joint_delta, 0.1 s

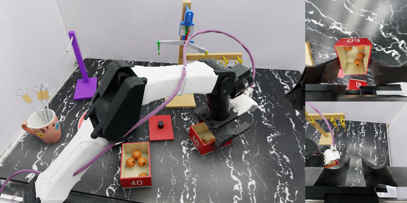R joints -4 55 41 -8 -12 -3, 334 -295 211, 92 13 -37, 14 -99 0, 42. L joints -53 139 125 -58 1 7, 309 -103 43, 15 -27 -95, -86 -51 1, 89. Camera -106 12 552, 72 13 -68, 16 -99 -2

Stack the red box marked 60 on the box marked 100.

R500500500500500500499 L502492498503496499501
